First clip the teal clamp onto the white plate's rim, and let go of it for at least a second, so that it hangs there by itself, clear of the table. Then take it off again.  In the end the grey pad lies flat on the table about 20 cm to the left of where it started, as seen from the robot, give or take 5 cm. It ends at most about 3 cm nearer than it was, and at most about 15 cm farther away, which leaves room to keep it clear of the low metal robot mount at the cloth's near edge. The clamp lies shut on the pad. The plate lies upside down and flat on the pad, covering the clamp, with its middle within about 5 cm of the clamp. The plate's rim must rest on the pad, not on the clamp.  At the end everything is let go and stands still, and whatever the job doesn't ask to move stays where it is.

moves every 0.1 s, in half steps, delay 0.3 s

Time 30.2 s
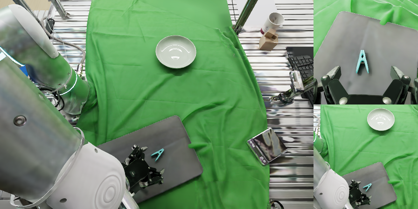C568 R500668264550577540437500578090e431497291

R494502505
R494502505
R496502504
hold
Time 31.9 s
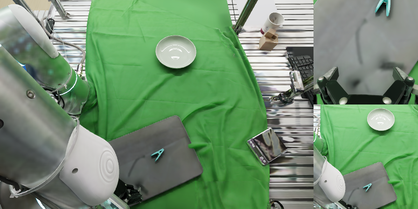C568 R472675243520595525415504553093e430496293

R488496440478462512500e506504495
R499496455483468508500e506502497
R503498470488476505500e504502496
R502500485494486503500e503502497
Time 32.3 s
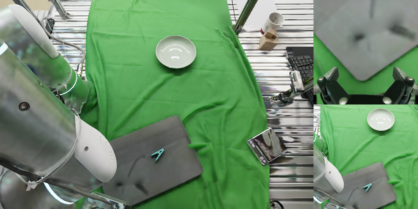C568 R464675225504600507403502525093e431496292

R500502497e501502499
hold
hold
hold
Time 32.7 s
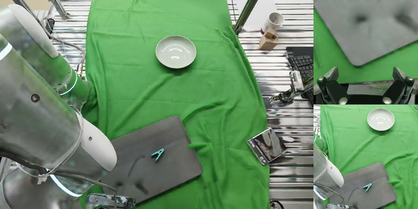C568 R465674219500600500401500510093e431496292

hold
R500514500
R501526501
R498534507
R497534508
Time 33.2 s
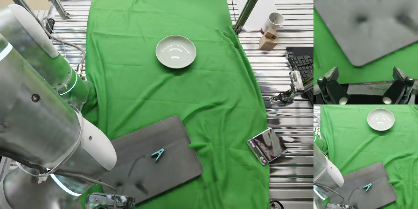C568 R465674219501600500400501510093e432497292

R497526506
R497524503
R499526501
R501522507
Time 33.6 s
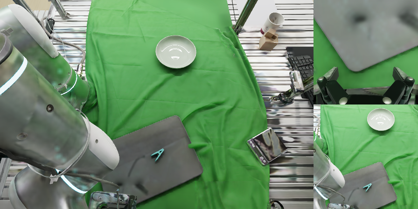C568 R465679219501600500400501509093e435499288

R504516513
R506508519
R508504520
R510500526
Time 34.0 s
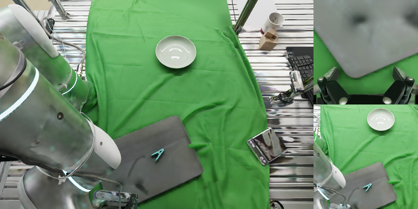C568 R465683220501600500400501510093e437501286

R514498528
R516498529
R516500529
R516500529
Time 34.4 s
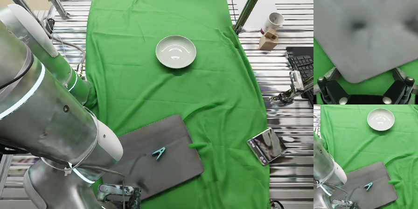C568 R467684224500600500401500510093e438501286

R516500529
R516500529
R513500526
R513498526
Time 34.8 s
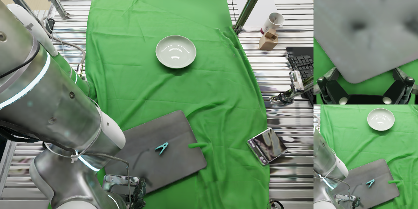C568 R470684229500600500401500510093e440500289

R516498529
R519500529
R519500529
R517500530
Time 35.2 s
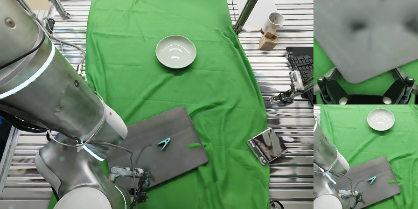C568 R472684234500600500401500510093e441500291

R517498530
R517498530
R516500526
R516500526
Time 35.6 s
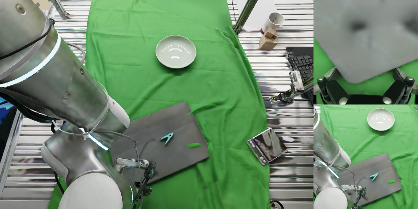C568 R475684239500600500401500510093e442499293

R514500528
R517498530
R517498530
R519500529
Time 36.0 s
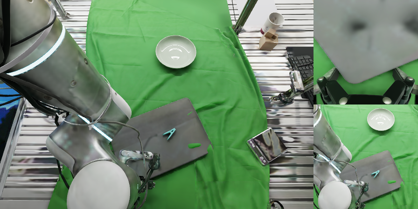C568 R478684243500600500401500511093e443498295

R517500530
R518500532
R514498528
R516498526
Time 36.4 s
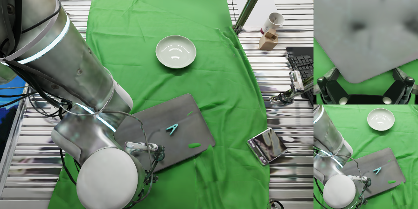C568 R481684248500600500401500511093e444498297

R517498528e513498520
R519500529e515498522
R517500528
R516498526
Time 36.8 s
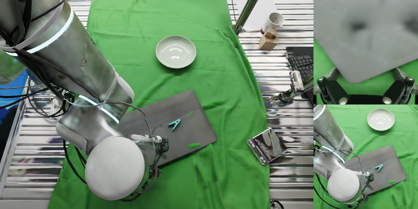C568 R484684253500600500401500510093e445498300

R514498528
R516498529
R515500525
R515500525
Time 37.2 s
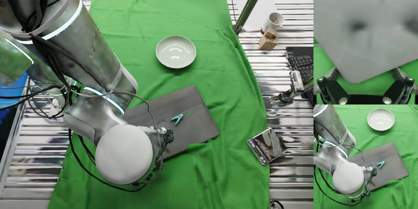C568 R487684259500600500400500510093e447497303

R516500526
R516500529
R516498529
R516498529
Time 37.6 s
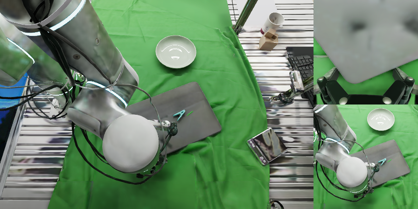C568 R489684263500600500401500510093e448497305

R519498529
R519500529
R516500526
R507494510
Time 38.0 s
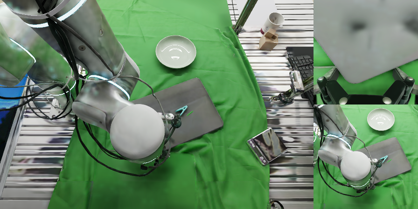C568 R492684268500600500401500511093e449497307

R497490494
R499480490e481490512
R500472492e472486517
R509466492
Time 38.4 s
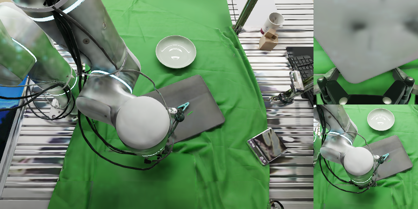C568 R494684271500600500400500510093e449496309

R509472492
R510472496499502499460
R508468500499500499460
R511464500500500497460
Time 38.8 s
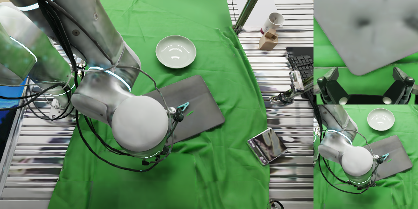C568 R492680271499600500400499510093e444494311

R508464500500500497463
R507476499499500499479
R509488498499500499486
R503498500
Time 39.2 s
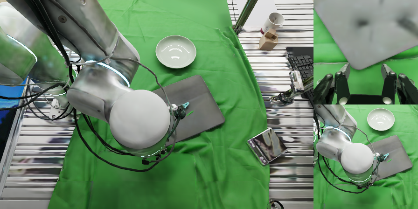C568 R493674271499600500400499510054e439492313

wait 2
R504498502501504499500e500500500
R508500509501510499500e501500501
R518498519503516497500e504500504
R527498532504522496500e505500506
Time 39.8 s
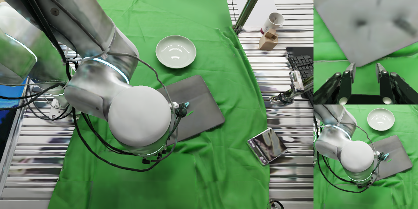C568 R493672271500600500401500510036e436491314

R535498544507530496500e508500509
R541498557510536496500e509500510
R548498567510540496500e511502512
R551498576513544496500e511502515
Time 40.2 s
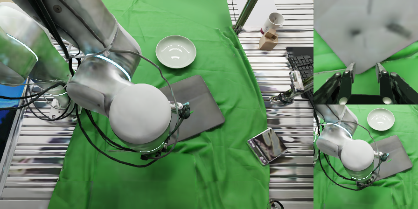C568 R495673276501600503403500525036e436491315

R549500588514546498500e512502516
R550498598516550499500e512502519
R548496608520550501500e512500519
R546496615521550502500e510502520
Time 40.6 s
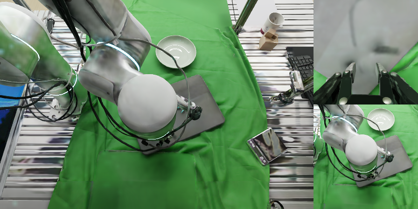C568 R502673289505599510418498556036e438491318

R547494617521552505500e510502520
R541494625522550507500e510502520
R536492628522548509500e509502522
R530490627524546511500e508500523
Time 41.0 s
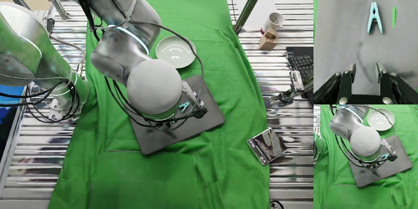C568 R510673310509597521448487584036e440491321

R526490623522542509500e506500521
R522488616522540512500e506502519
R515488608521536514500e505500517
R514488601519532512500e504500516
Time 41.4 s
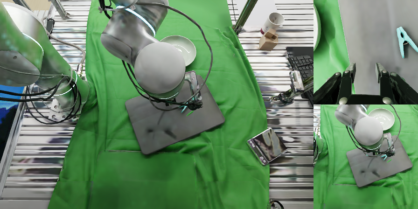C568 R515672334512594533485469594036e442491325

R509488590515526511500e502500514
R507490572512520510500e502500511
R506490557510512505500e502500509
R507494534506508503500e501500504
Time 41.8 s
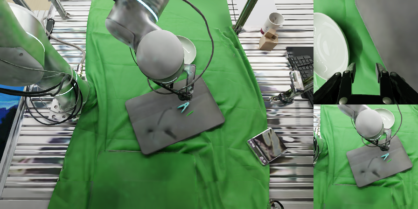C568 R516670354513590542515456589036e443491329

R504496516e500500503
R504498507
R504498504
R506498503
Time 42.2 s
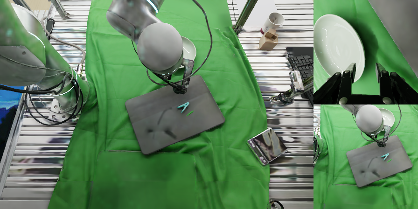C568 R517669362513588546525452584036e443491330

R506498503
R504498502
R504498502
R503498500
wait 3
R501510507
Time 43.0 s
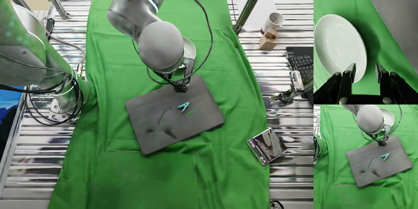C568 R517669363513588546524452584036e443492330

R501520513
R497518514
R497518514500498500492
R502520514500498500492
R499524514501498501493
R499522514
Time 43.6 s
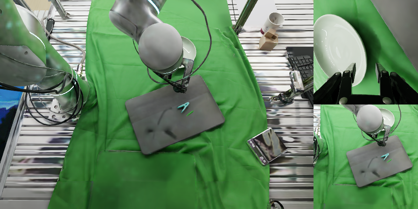C568 R517671365514588546525452584036e447493331

R500512508
R500508506499500501492
R500508506500500500492
R497506506500498500472
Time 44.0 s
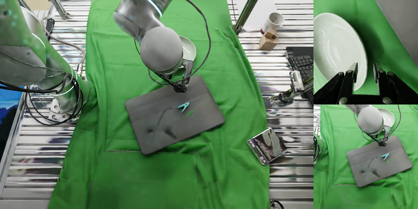C568 R518675367513587547524451584028e451495333

R497504503500500500479
R499500501500500500482
R497500503
hold
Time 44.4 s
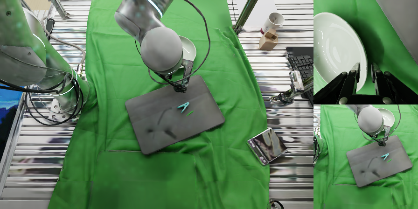C568 R518676367514588546524452584011e452495333

R497502503
R497490503
R499476501
R499468501
R494470497
R493472495
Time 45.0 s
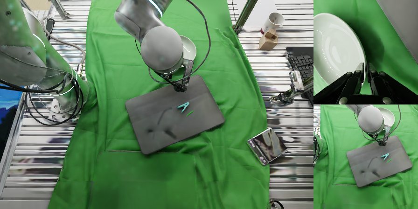C568 R518675368513587547525452584004e451495333

R493482495
R494494497
R492502497
R493504495
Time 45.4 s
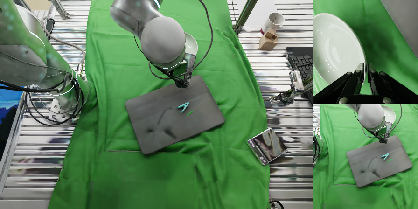C568 R519669368514587547524451584004e445492332

R493504495
R494504497
R494502497
hold
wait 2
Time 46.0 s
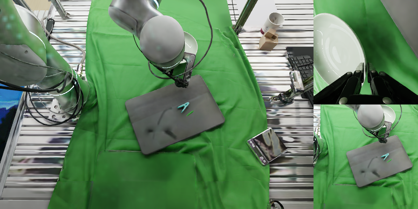C568 R518669368514587547524451584004e444492331

R501496501e497500500
R506490503499496501496e493498498
R511478503497492503496e487496495
R518466502496488504496e479494492
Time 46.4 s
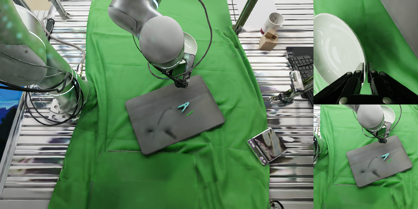C568 R518669368513587547524452584004e444492331

R528452498493486504496e472492490
R536442489488488505496e465490489
R538436476483488505496e462490488
R540432461479490503496e461490487
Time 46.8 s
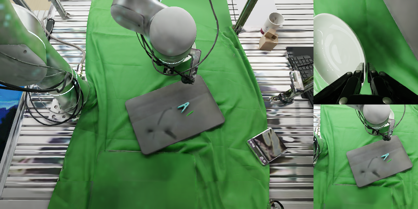C568 R518665367506590544521456587004e441491330

R542428445474492502496e460492486
R543426431470496500496e460492486
R546422423469500499496e461494487
R544422421469500496496e462494488
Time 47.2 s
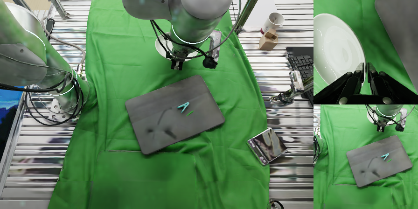C568 R521655359497595530517471594004e434489328

R546424423469504493496e466496490
R540430431475506493496e471496492
R532442449480504493496e480498493
R524460470489502494496e487498495
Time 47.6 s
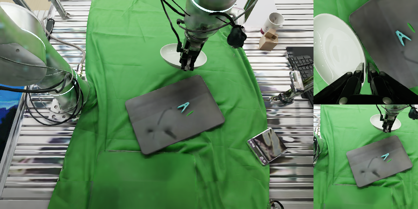C568 R527642342495600506517495598004e427488326

R516480494e496500498
R508492500
R507496502
R507496502
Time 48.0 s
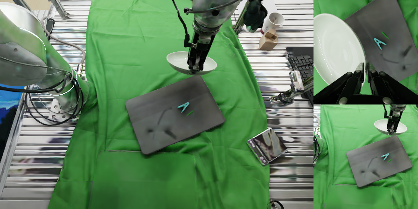C568 R531633333498600494519506598004e423487325

R507496502
R506496500
R506496500
R504496502
R503498500
hold
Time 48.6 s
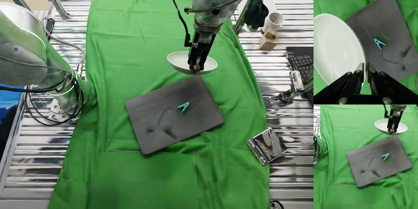C568 R532633333499600494519506598004e423487325

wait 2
R498494489484500504496
R495486480467500508496
R496486487461498508496
R499488493463496507496
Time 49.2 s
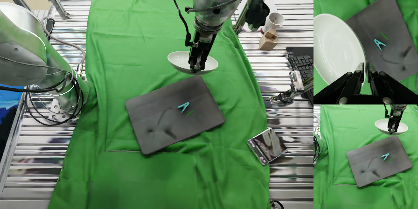C568 R532632331499600492520508598004e423487325

R493490490463496510496
R495490488463496510496
R499492490463496510496
R496494490461498508496
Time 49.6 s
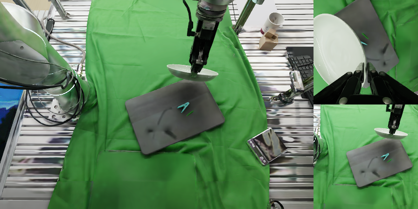C568 R531629325493594465520535591004e429488328

R495496488461498508496
R493496487461496511496
R495496486461498511496
R498498486461498511496
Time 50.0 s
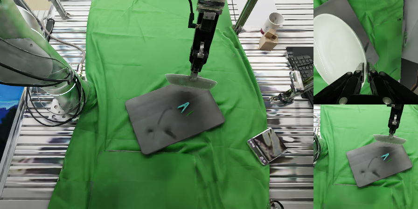C568 R530626321488580441517560578004e439490335

R498500483461498511496
R495502480460498510496
R495508480460500510496
R492516480460500510496
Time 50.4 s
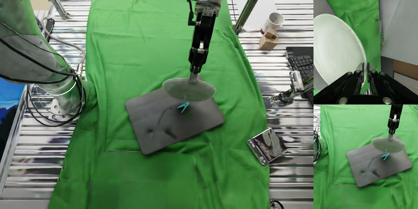C568 R529623316484560421512580558004e450496345

R496522484460500510496
R495526488460500510496
R499532493467500508496
R500534494473500509496
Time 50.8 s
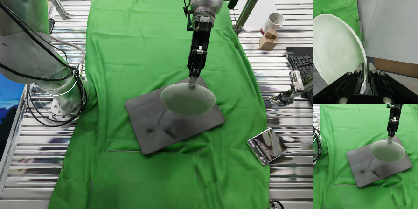C568 R528624312482535408508594534004e463505359

R500532494476500506496
R500528494480500505496
R500520497489500502496
R501514499
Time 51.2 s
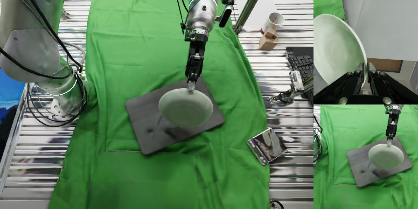C568 R528629310481513403503599513004e473519372

R500510500
R500508500
R497506500500500500514
R497502500500500500506
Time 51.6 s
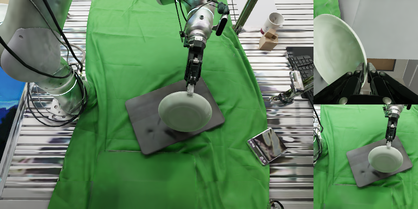C568 R528633310480506402502600506004e477526377

R500504508504500502511
R501508518508500500500
R503510524511500498510
R503510527511500498505
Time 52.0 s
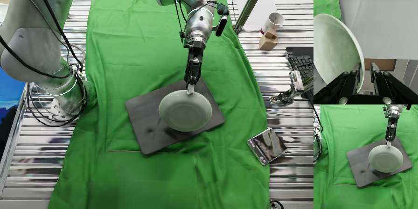C568 R528634310481507402502600506013e477526377

R502510526511500498510
R503512524511500498505
R503512524510500499509
R502514523510500499500
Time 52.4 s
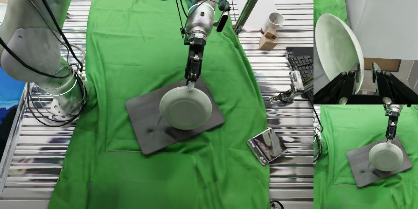C568 R529636314481513403503599513020e476524376

R502516520511500498508
R502516520511500498500
R501516518510500499508
R501518518510500499500
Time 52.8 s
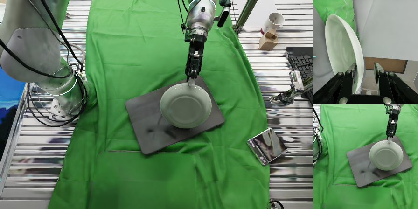C568 R530638318481520404504598520030e475523375

R499520517513500499508
R499520514513500499500
R498518513510500499508
R494520511508500500500
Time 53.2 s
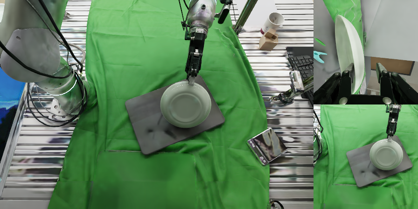C568 R531642322482528406506596527038e474521374

R493522510510500499508
R493522507510502499500
R493522504508502500508
R493524504508500500500
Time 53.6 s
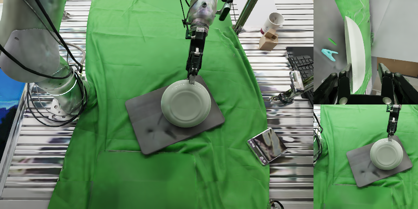C568 R532646325483535408507594535046e473519372

R493524504510500499508
R489524502510500499500
R489526500510502499507
R489526500510502502500
